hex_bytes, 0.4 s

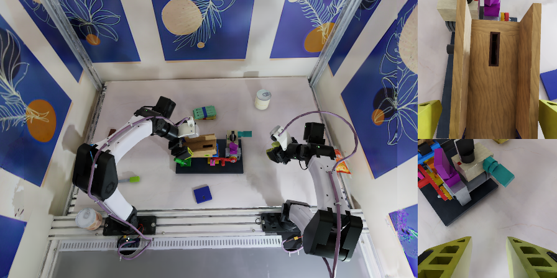R 231 804 425, -54 69 48, 67 0 75, 31. L -89 809 453, 63 77 -1, 4 -5 -100, 92. Camera 949, -2 86 51, 100 2 0

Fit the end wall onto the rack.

800800800800800800A9B8048017FD8077FB80D00E
